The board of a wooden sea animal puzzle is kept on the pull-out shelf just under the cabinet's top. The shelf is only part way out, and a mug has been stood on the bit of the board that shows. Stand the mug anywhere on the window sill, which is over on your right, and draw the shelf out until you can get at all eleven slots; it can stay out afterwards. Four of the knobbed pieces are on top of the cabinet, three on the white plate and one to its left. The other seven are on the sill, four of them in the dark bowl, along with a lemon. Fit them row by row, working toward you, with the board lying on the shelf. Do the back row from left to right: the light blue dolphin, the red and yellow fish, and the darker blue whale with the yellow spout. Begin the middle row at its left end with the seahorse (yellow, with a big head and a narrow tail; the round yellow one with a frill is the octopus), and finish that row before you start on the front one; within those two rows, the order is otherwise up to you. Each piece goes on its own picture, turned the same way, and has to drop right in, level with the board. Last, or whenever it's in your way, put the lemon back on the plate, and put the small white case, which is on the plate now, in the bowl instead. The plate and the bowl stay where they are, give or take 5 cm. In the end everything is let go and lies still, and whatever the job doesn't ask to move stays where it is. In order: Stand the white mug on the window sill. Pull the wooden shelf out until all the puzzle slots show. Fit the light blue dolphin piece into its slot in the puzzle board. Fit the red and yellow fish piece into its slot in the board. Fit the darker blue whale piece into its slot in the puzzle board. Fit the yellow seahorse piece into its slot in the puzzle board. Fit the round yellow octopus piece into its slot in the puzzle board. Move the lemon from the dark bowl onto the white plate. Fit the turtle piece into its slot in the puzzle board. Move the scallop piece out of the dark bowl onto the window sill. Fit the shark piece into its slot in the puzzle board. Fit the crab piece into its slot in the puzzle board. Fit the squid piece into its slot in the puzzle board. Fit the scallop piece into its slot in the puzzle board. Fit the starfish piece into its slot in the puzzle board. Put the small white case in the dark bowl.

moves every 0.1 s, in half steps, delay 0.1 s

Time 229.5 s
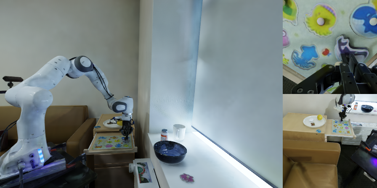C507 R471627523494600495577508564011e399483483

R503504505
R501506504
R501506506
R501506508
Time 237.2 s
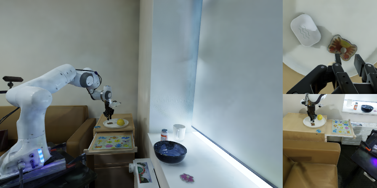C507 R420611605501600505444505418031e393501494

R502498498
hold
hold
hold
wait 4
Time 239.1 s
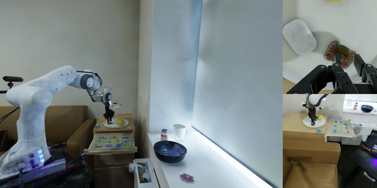C507 R421617603501600503442503418031e393504494

R504518517
R504514517
R502512516
R502510516
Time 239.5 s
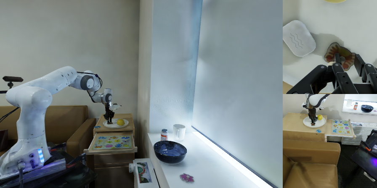C507 R421618603501600503442502418031e394505495

R502510516
R502508514
R501506510
R501504506502498500470
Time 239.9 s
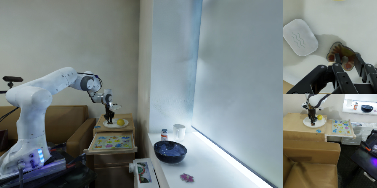C507 R421619605501600504442504419031e394507495

R500500502502498500470
R500498500500498500472
R500498498500500502481
R500498498500500502489
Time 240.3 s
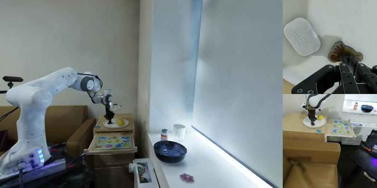C507 R421620606501600505443505418011e394507495

R498498498500500502489
R499500496500500502489
hold
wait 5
R496500497
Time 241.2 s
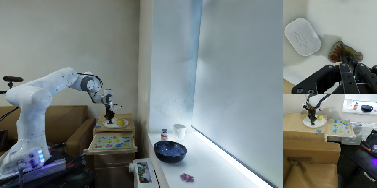C507 R422620606500600505443505418011e394507495

R496500497
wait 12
R500494498
R500488498
R503464494
R503440490
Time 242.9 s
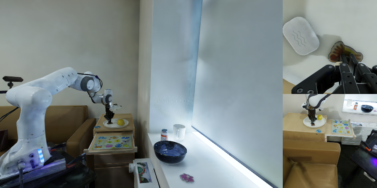C507 R421619605500600505443504418011e394506495

R504426444500506500490
R502422395498510500490
R499432346498516500490
R497440314498520500490
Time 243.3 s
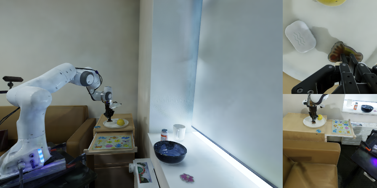C507 R421611600500600505442504419011e395496491

R492450293498524500490
R483464275496524501490
R477476271496526501490
R480476279498526500490
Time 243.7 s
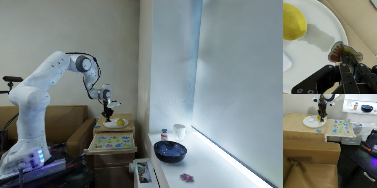C507 R422606570499600504434502425011e395472476

R488476292500528498490
R493478301503528496490
R498492310503528496490
R499504316503528494490
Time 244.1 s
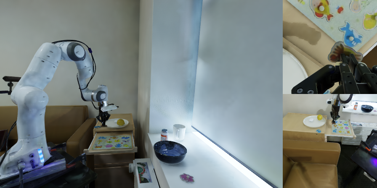C507 R420606543498600502427500432011e392460464

R501530333503526494490
R501550345505524497490
R504562371505520497490
R509566394505516497490
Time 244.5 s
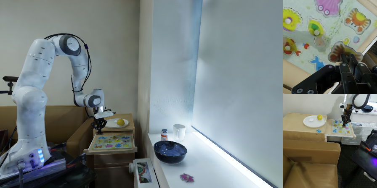C507 R418612515499600501419500441011e391455456

R513560433505512495490
R515560466505508497490
R517550496503506496490
R516540516503504496490
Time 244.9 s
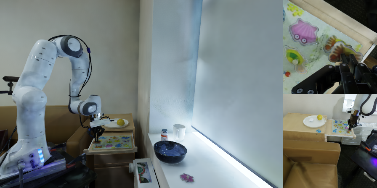C507 R417621500499600502416500445011e394456457

R519530527503502494490
R520522531503502494490
R522518533503502494490
R524514534
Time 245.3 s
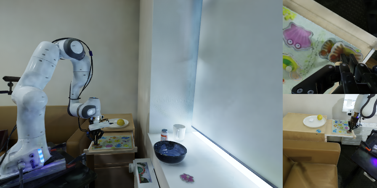C507 R416625498499600501416500446011e396459460

R526512532
R526512532
R526510530
R524510532
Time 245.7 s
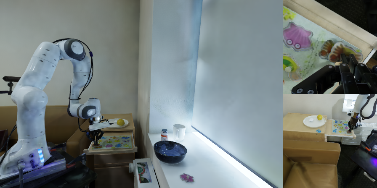C507 R417625498499600501416500446011e396460461

R524508532
R520508527
R514508518
R507506509
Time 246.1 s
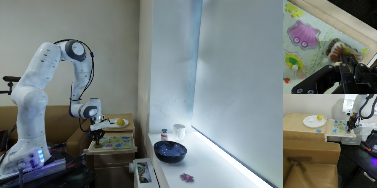C507 R419626502501600503415502447011e396461462

hold
hold
R498496498
R498496498
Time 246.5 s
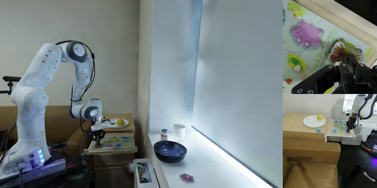C507 R420627503501600503415502447011e397462463

R498496498
R498496498
R498496498
R498496498
R498496498
R498496498
R498496498
R498496498
R498496498
R498496498
R498496498
R500496498
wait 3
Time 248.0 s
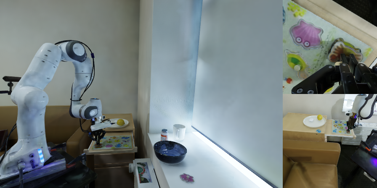C507 R420627502501600503415502447011e397461463

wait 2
R503502496500498502490
R503502494
R503504494
R501504496
R498506500
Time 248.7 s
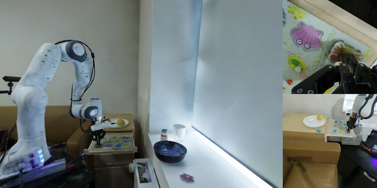C507 R420627502501600503415502447011e397461462

R498506502
R498508502
R498508502
R498510502
R498510502
R498512502
R498512502
R498512502
R498514502
R498514502
R497514504
R499512504
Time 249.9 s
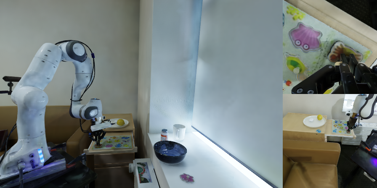C507 R420627501500600502416502447011e397462463

R501510506
R505506507
R505504507
R503502505
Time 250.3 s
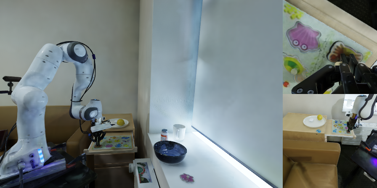C507 R420629501500600503416502446011e398463463

R502502502
hold
R500502500
R498504500
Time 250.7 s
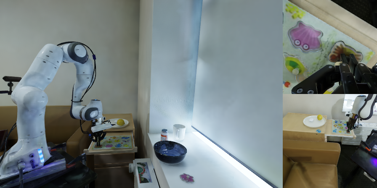C507 R420629502500600503416502446011e399463464

R498504500
R498506500
R500506500
hold
hold
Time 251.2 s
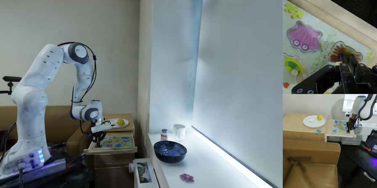C507 R420630502500600503416501446011e399464464

hold
hold
R500502500500498498516
R500500500500498498516
R500500498500498498516
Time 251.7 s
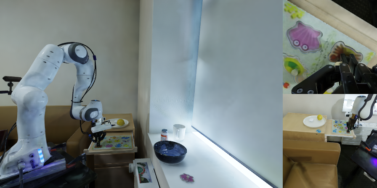C507 R420630502500600503416502446015e399464464

R500500498500500500507
hold
R502498498
R502498498
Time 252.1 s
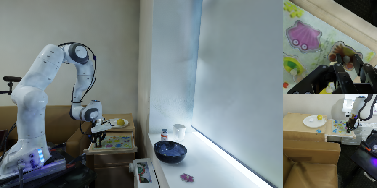C507 R420630502500600503416502446026e399464464

R502498498
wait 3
R500474498
R500452498
R487426535498502500500
R470406569498506502500
R450400610496510501500
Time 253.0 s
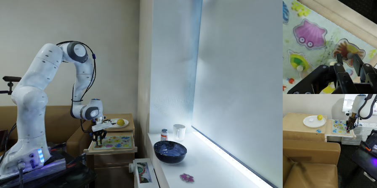C507 R420625506501600504416503445026e396461462

R440404641496516501500
R434414656494520503500
R431424662494522503500
R435434663493524505505
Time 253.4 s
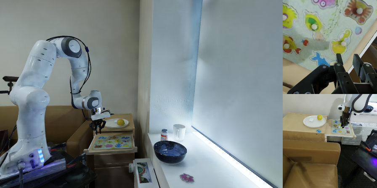C507 R414613525501600504414503449026e388456461

R439442661493524505505
R439452663493524505500
R438464669493524505500
R438488671493522505500
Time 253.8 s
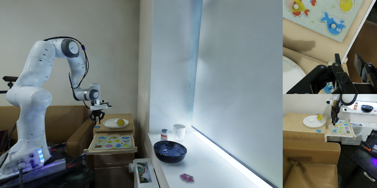C507 R406601550502600503410503457031e383457465

R438508671493522507500
R445542650493520507500
R452570629493516505500
R466582586493514505500
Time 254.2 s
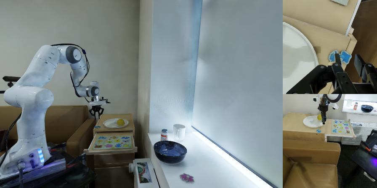C507 R398601575501600503406502465031e381467477

R477580551494510503500
R488556527494508503500
R492530515496506501500
R492510511496506501500
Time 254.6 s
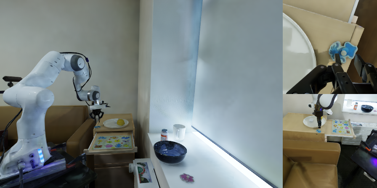C507 R396611580500600501406500467031e382475484

R491500507496506501500
R489500505496506501500
R488502500496506501500
R488504500496504501500
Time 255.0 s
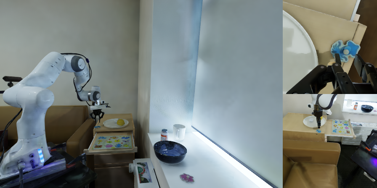C507 R396610581500600501405500467031e382476485

R490504499
R494502499
hold
hold
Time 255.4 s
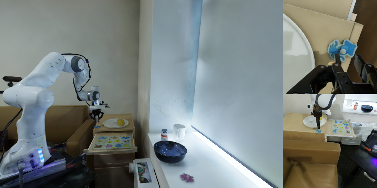C507 R395611581499600500405499469031e381477486

hold
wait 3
R500510500501500506500
R502520500500500512500
R504530501500498514500
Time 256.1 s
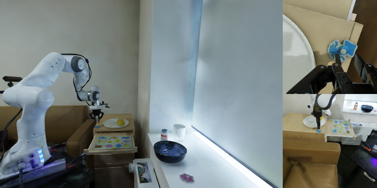C507 R395611581498600499405498470031e382477486

R504536503502498514500
R501536504503496510500
R497532508503496508500
R495526509503496505500
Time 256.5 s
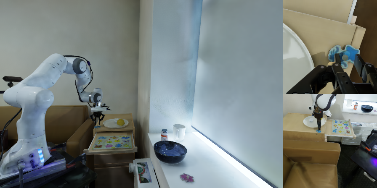C507 R396616580494600498405494471031e384480487

R492520511505496505500
R494516511506496503500
R496512512506496503500
R498508514506496503500
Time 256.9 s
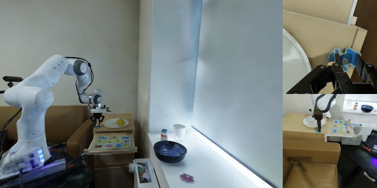C507 R395619580493600497405493471031e384482488

R498506514506496503500
R498504512506496503500
R497504510506496503500
R497504510506496503500
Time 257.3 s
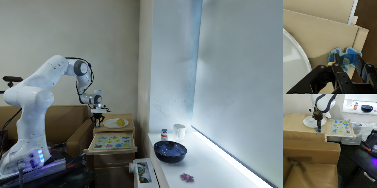C507 R395620580493600497405492471031e385483489

R497502510506496503500
R499502508506496503469
R501502506504498503469
R502502502502500500471
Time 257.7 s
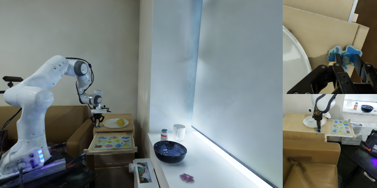C507 R395620581492600499405492469024e385483489

R500502500502500500481
R498500500500500500489
R498500498500500500489
R498500498500500500489
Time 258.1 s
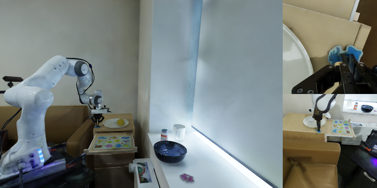C507 R395620582492600500405492469011e386483488

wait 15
R501496496
R501490496
R503468494498504500490
R505444491498508500490
R534430456496532499490
R564420418494554499490
R593426380490578497490
R608432360488594496490
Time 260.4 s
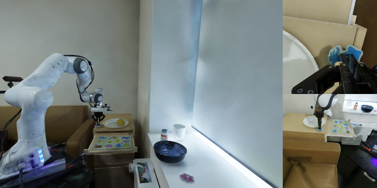C507 R402613575491600501401491489011e386476483

R609442352491608495490
R605448353491616495490
R599456356493620495490
R596460362493622495490
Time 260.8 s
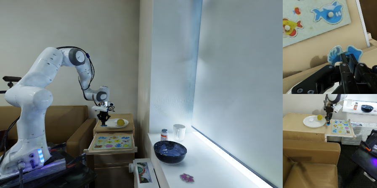C507 R420608554494600500410494543011e387466474

R593470366494624497490
R593476369494624497490
R594494372495624495490
R596508374497622495490
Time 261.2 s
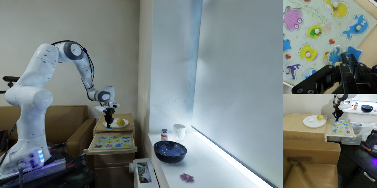C507 R435607536495600500446498584011e388461468

R591534381497616495490
R588554389496610497490
R579564408496594497490
R573572425496578497490
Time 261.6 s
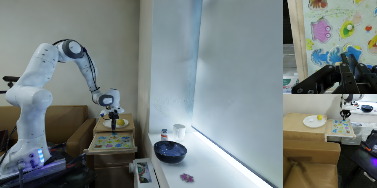C507 R449612516497600500501500600011e391461467

R555570453498556498490
R542562475498540498490
R526546500500524498490
R518534517500514500490
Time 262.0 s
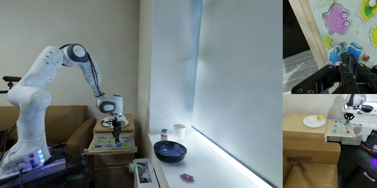C507 R456623505498600499528501596011e397467469

R513522526502510500490
R513516526502508500490
R513510524502506500490
R513508522
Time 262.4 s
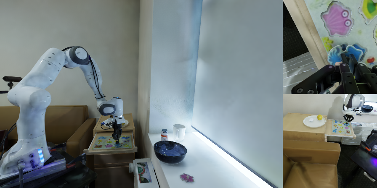C507 R456626505498600499531502595011e398469471

R513506522
R513504522
R513504520
R513502520
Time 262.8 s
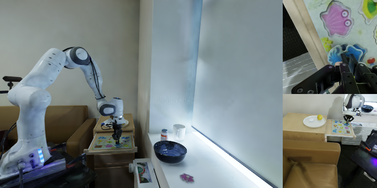C507 R456627505498600499531502595011e399470472

R513502520
R510502517
R504502513
R501502506
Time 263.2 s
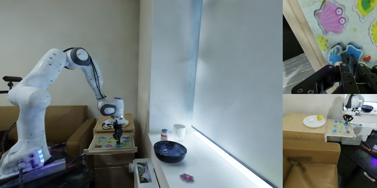C507 R458627508499600500533500594011e399471472

hold
R496498497
R496498497
R496496497
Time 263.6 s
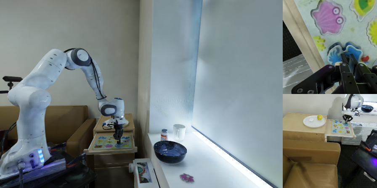C507 R458628508498600500533501594011e399472473

R496496497
R498496498
R498496498
R498496498
R498496498
R498496498
R498496498
R498496498
R498496498
R498496498
R498496498
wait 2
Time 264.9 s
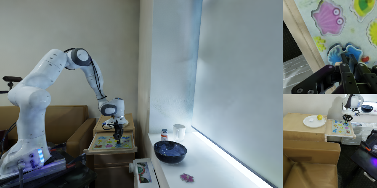C507 R458628508498600500533501594011e399471473

hold
hold
hold
hold
hold
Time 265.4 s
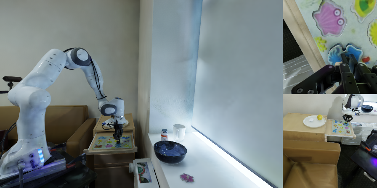C507 R457627507497600500534501594011e399471473

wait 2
R500500502
R499500504500502498490
R499502504
R499502504
R499504504
R499506504
R499506504
R499508504
R499508504
R499510504
R499510506
R499510506
R499510506
R499512506
R501512506
R501512506
R503512505
R504510503
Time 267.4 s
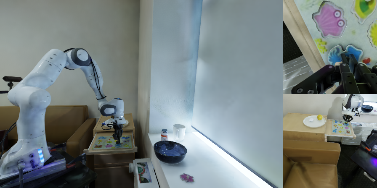C507 R457628508498600500534501594011e399471473

R504506503
R504504503
R503502505
R503502505
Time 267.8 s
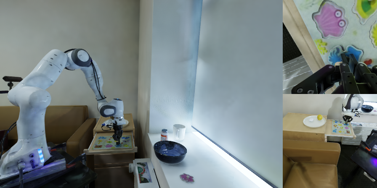C507 R457629507498600500534501594011e399472473

R503502505
R502504502
R502504500
R500506500
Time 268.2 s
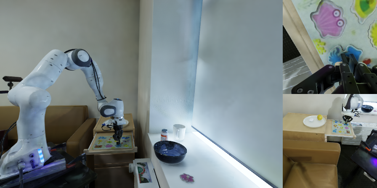C507 R457629508498600500534501594011e400473474

R500506500
R502506500
hold
hold
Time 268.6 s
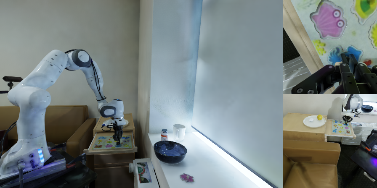C507 R457630508498600500534501594011e400473474

hold
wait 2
R500500498500500502516
R500500498500500502516
R500500498500500502516
